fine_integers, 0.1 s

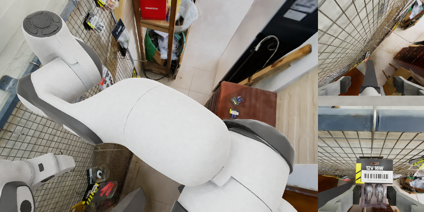R 597 49 583, 22 25 -94, 74 -67 0, 41. L 319 231 492, -5 -1 -100, 4 -100 1, 78. Camera 201 -113 1108, 29 -14 -95, -44 -90 0
59693,4890,58279,-27083,-12087,-4656,4070,31906,23149,49161,31335,609,-775,7800

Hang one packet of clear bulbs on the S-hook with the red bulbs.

60379,5626,57983,-27069,-12034,-4736,3962,31909,23148,49163,31335,609,-773,7800
